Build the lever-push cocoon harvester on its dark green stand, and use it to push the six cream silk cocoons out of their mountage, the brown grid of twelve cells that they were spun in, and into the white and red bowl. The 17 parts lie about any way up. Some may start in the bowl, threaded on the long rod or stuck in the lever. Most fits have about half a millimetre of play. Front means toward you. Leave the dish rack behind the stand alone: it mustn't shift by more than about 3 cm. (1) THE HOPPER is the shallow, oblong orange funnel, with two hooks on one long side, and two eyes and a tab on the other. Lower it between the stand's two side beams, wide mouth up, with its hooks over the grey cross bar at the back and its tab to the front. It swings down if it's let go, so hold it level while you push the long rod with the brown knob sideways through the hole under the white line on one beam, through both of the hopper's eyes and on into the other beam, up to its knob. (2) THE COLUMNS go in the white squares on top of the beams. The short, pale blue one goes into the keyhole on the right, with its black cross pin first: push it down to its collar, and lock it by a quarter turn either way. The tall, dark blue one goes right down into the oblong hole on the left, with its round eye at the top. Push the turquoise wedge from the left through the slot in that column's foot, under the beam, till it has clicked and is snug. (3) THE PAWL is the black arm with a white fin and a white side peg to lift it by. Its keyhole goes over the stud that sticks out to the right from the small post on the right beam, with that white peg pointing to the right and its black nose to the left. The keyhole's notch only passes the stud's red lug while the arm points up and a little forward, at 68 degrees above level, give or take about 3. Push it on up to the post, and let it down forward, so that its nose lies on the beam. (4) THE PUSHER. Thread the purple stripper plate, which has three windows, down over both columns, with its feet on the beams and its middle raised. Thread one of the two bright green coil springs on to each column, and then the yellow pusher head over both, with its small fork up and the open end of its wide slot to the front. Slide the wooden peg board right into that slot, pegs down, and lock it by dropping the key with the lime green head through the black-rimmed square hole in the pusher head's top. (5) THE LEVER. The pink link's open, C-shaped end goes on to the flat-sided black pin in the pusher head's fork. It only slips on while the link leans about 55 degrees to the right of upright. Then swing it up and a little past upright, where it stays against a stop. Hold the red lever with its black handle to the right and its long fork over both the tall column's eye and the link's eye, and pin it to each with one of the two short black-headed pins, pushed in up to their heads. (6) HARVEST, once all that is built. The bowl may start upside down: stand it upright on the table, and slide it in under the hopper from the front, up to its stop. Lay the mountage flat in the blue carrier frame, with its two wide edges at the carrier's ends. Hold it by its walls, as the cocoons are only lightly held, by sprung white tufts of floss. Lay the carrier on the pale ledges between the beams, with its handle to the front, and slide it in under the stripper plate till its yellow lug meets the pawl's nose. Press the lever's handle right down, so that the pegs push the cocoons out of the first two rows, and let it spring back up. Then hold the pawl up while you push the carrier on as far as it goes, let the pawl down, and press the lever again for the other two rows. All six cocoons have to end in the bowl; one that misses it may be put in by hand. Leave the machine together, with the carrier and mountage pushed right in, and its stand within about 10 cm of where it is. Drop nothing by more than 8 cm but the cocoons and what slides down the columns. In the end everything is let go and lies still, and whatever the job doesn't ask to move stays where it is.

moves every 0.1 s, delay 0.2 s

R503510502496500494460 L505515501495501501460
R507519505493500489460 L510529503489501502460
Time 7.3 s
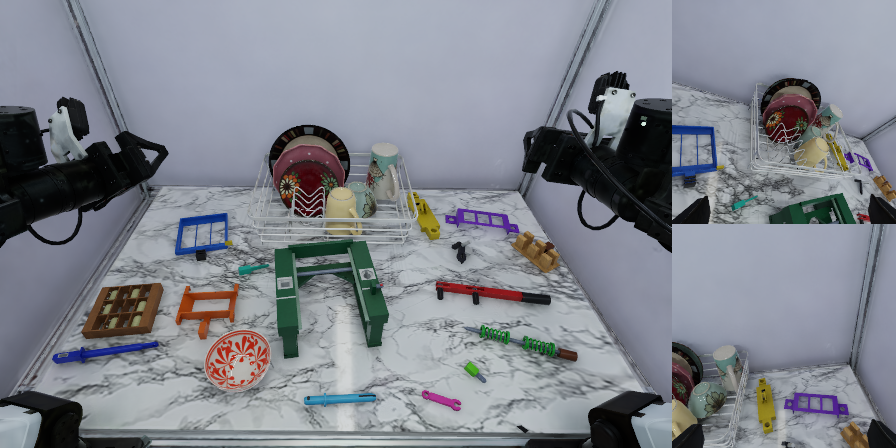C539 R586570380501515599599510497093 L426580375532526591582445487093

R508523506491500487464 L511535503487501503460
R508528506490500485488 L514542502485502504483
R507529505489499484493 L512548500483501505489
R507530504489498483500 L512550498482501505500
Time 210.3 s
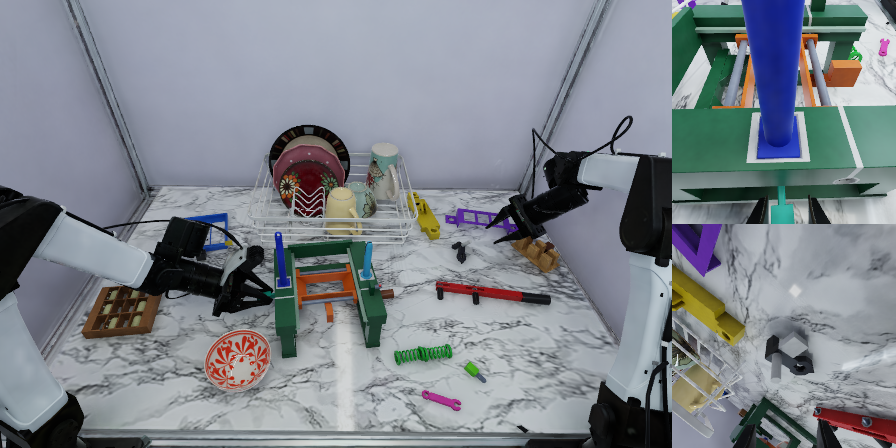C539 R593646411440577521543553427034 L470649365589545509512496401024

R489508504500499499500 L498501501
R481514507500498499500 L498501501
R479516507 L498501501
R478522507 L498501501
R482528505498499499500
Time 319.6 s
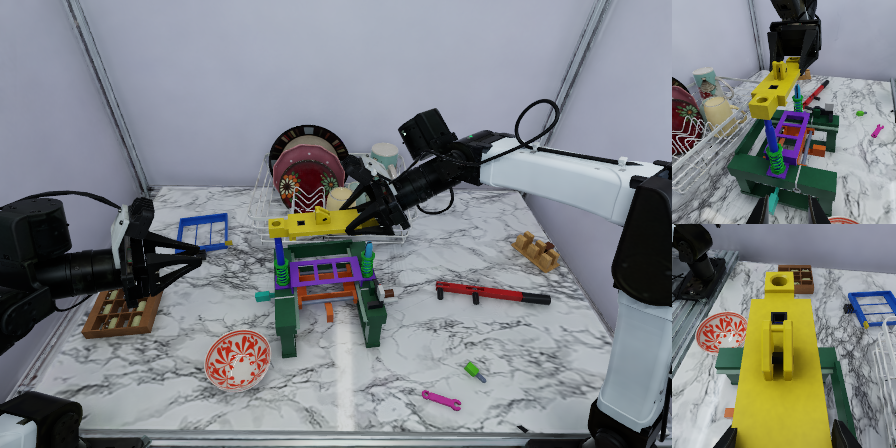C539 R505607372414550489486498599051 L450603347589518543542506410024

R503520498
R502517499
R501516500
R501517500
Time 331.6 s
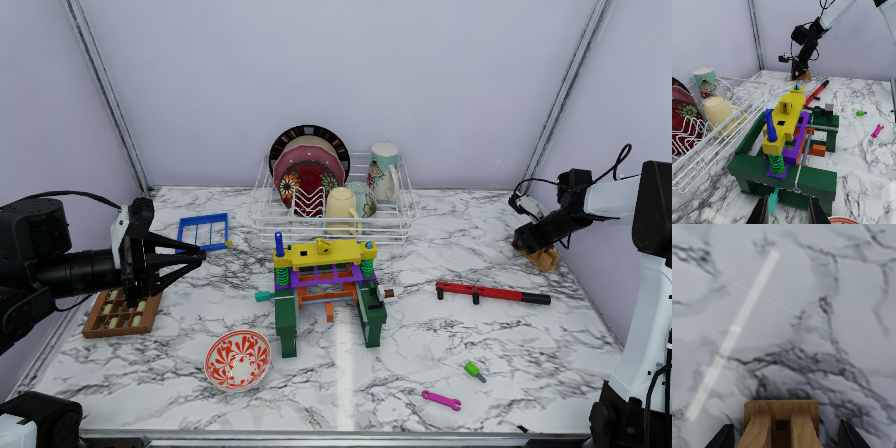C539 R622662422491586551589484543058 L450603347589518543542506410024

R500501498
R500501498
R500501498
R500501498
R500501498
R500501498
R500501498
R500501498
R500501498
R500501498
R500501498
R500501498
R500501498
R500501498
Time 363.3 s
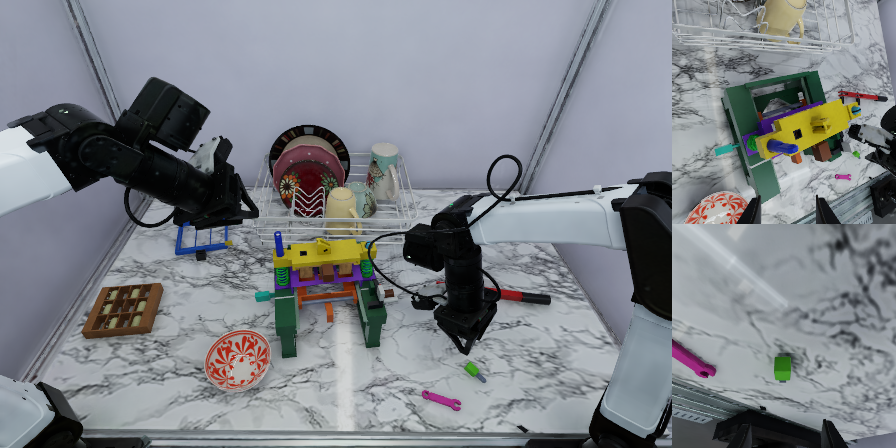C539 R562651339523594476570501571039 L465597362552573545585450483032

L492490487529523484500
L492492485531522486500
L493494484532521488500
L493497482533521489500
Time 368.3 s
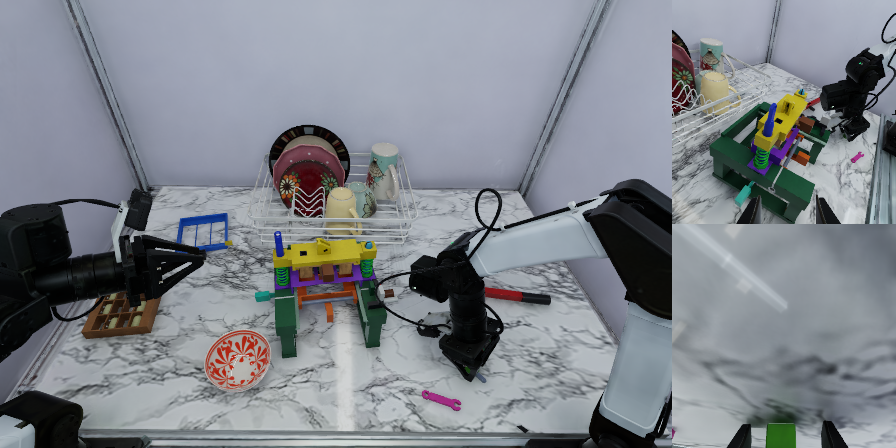C539 R566666334524594476570501572039 L450604347586518548551474418032

hold
R501499500499500499461
R501500500499500499461
R500499500499500499478
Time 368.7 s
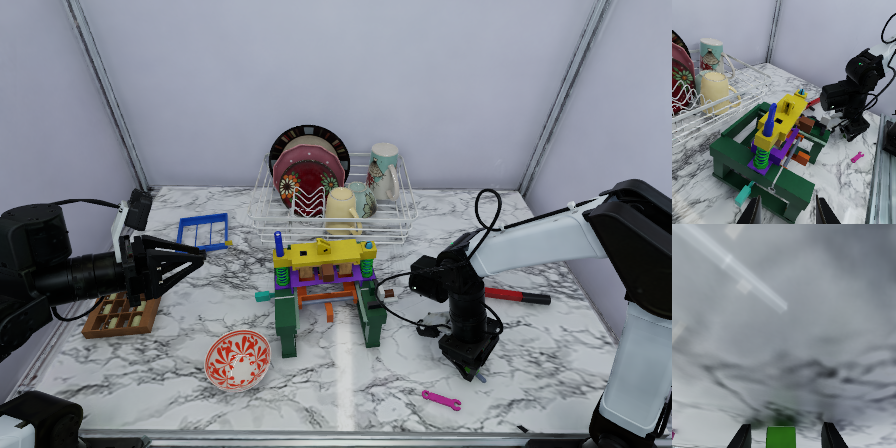C539 R566666335524594476569501572031 L450604347586518548551474418032

R500499500500500499488
R500499500500500499488
R500499500500500500488
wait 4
R499489501
R499480501
R497461504502500502490
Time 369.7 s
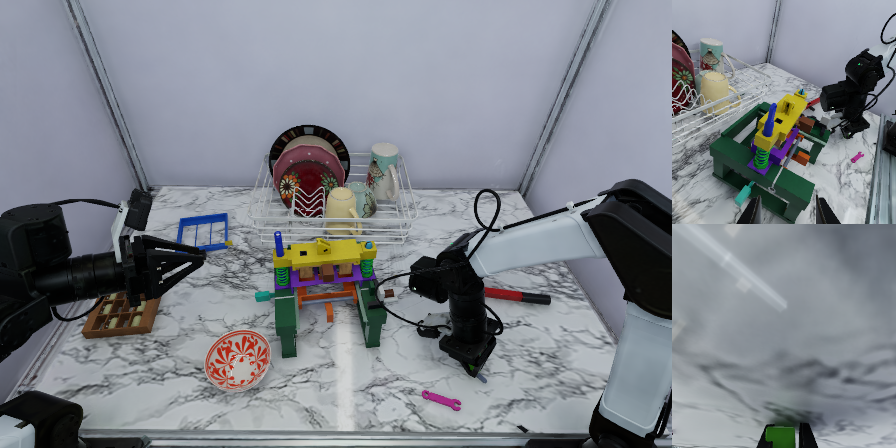C539 R566666334524594475569501572013 L450604347586518548551474418032

R494446507506500504490
R490433512512500508490
R488429515516500510490
R487429516519501510490
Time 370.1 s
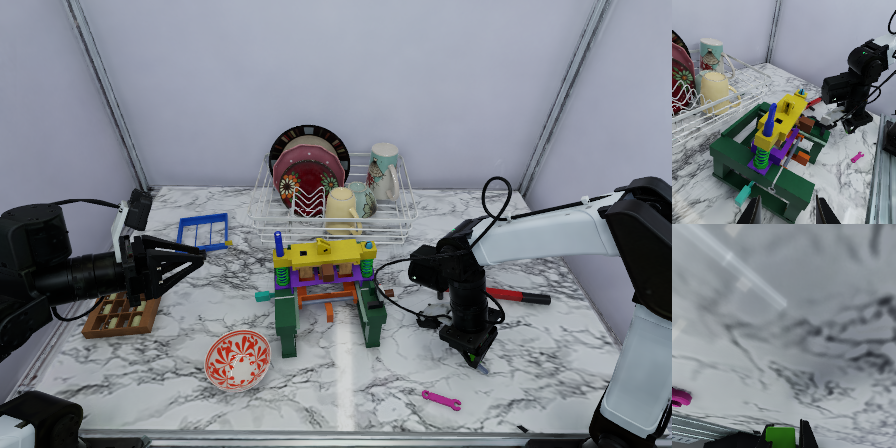C539 R565657336523595477569500572013 L450604347586518548551474418032

R486431517521502509490
R484433518523504509490
R483433520525505509490
R481435522526507510490
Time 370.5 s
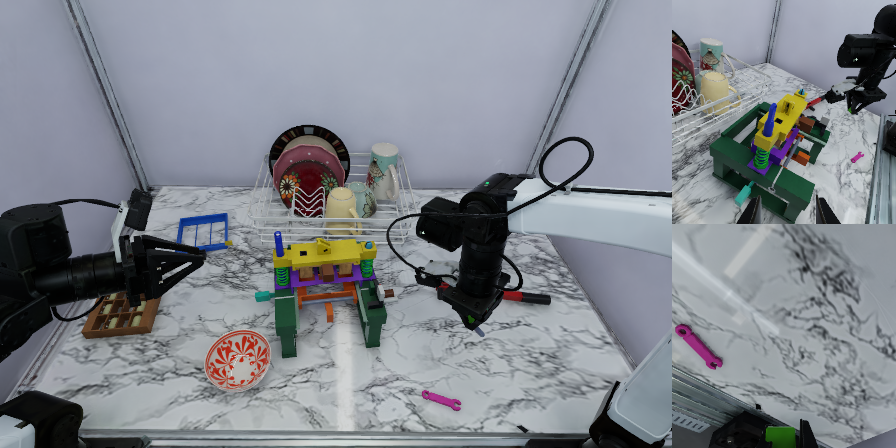C539 R559634343511599498569493572013 L450604347586518548551474418032

R478437525526508510490
R474440527527510510490
R471441528527511511490
R466446529527512511490
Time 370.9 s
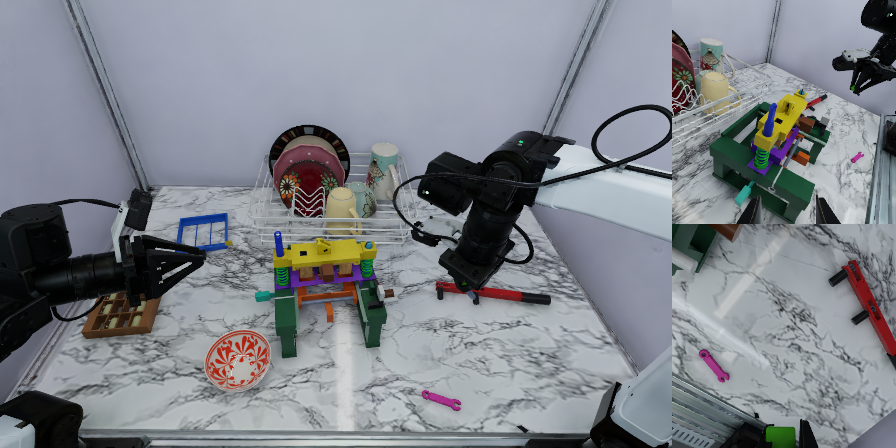C539 R552616350504598521573483566013 L450604347586518548551474418032

R462452531526514511490
R461461530523514511490
R460466529522514512490
R465470526520513513490
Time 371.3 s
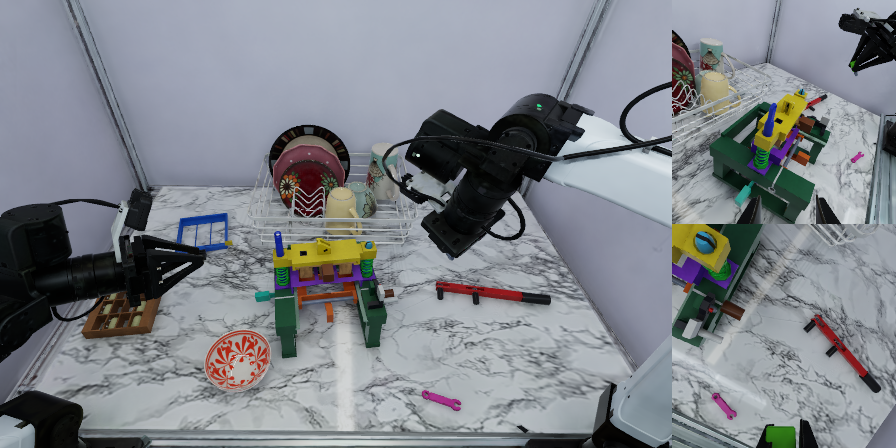C539 R543604356498592540578476557013 L450604347586518548551474418032

R461471525520512514490
R456471524521512516490
R455472523520512516490
R452476521520512517490
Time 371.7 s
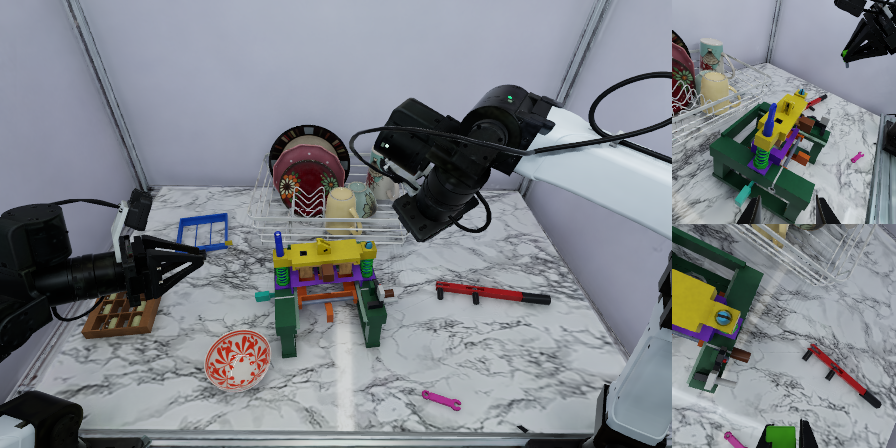C539 R533599361498585553584473547013 L450604347586518548551474418032

R451478520520512518490
R451479519520512519490
R449482516520511520490
R448484515519511521490
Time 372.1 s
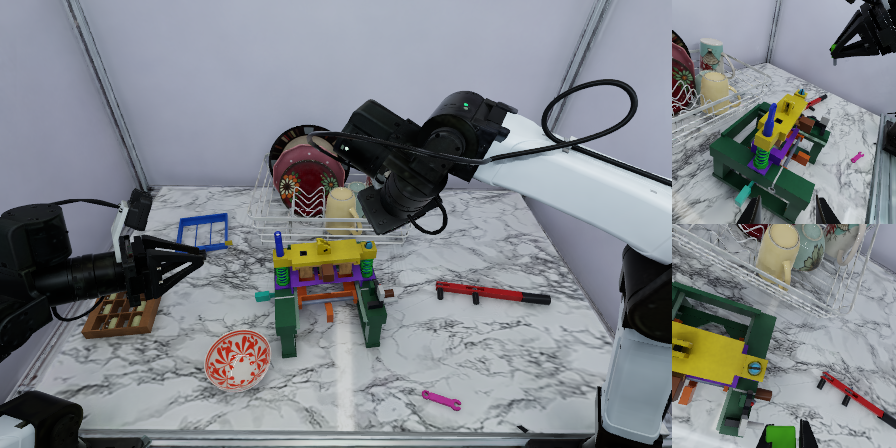C539 R520597365496577564589474537013 L450604347586518548551474418032

R448486513519511521490
R447490512518511522490
R449494510518511522490
R459493508515510520490
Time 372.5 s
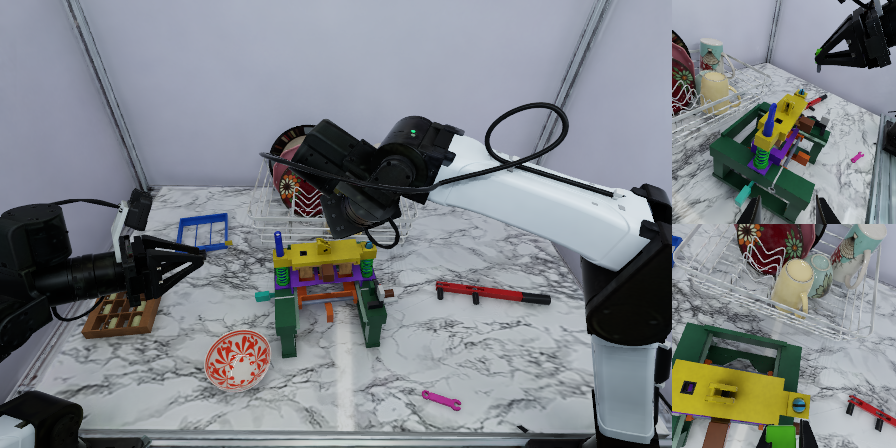C539 R506599368493568573594479528013 L450604347586518548551474418032

R464493507514509520490
R467493506513508519490
R472494506512507518490
R475500504511506516490
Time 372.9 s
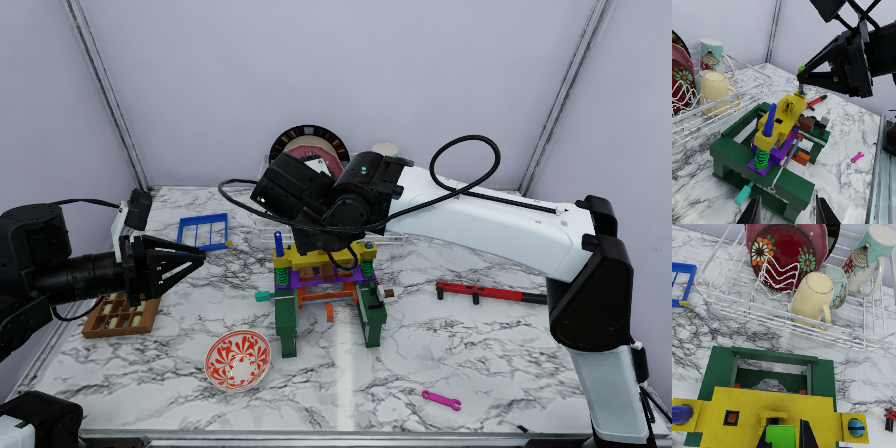C539 R495604368492561579597485521013 L450604347586518548551474418032

R481504503509505514490
R486506503507504512490
R488501503506503510490
R490498503506503510490
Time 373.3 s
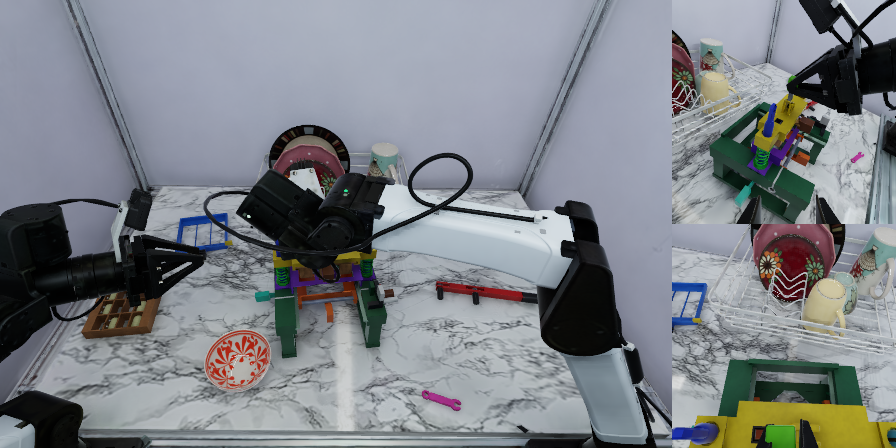C539 R490608369491556583598491517013 L450604347586518548551474418032

R492496502506503509490
R493500502505502508490
R494497501505502508490
R494495501505502508490
